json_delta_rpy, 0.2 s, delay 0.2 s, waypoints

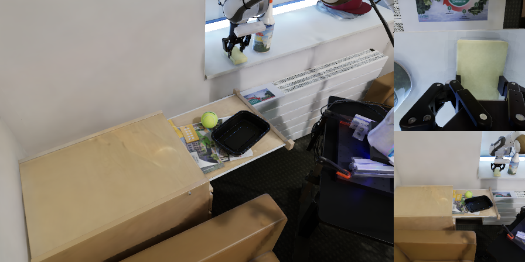R 628 -374 59, -1 -1 -100, 71 70 -2, 59. Camera 376 780 762, 25 -64 -72, -93 -36 0

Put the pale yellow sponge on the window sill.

{"arm": {"position": {"x": 3.4, "y": 0.0, "z": -5.5}, "rotation": {"roll": 0.5, "pitch": -0.8, "yaw": 1.0}, "grip": 0.20}}
